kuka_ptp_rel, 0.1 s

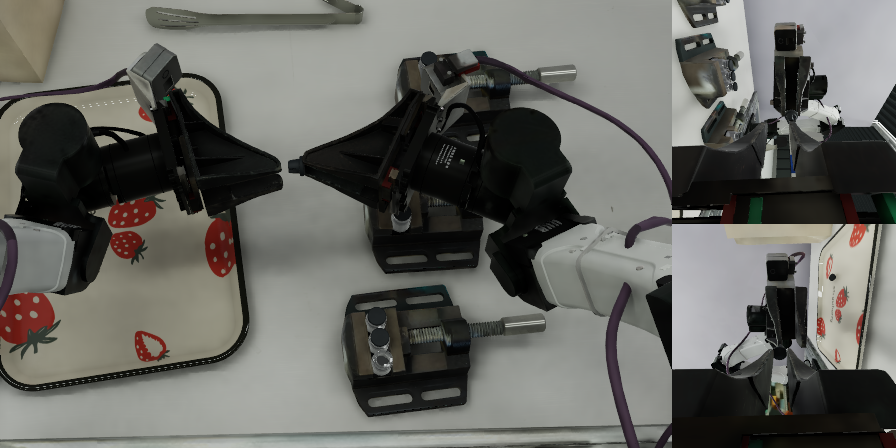R joints 26 101 42 55 -39 86, 327 8 181, 41 91 -7, -2 -7 -100, 17. L joints -14 106 39 64 60 -90, 325 57 164, 28 -96 -2, 6 -1 100, 25. Camera -5 5 857, 37 -2 -93, -1 -100 2

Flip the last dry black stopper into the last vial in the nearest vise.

R: PTP_REL {A1 0.58, A2 -3.48, A3 0.47, A4 -7.93, A5 1.24, A6 -4.58}
R: GRIP(0.0)
L: PTP_REL {A1 1.19, A2 -1.37, A3 -1.55, A4 0.36, A5 -0.57, A6 -0.22}
L: GRIP(24.9)
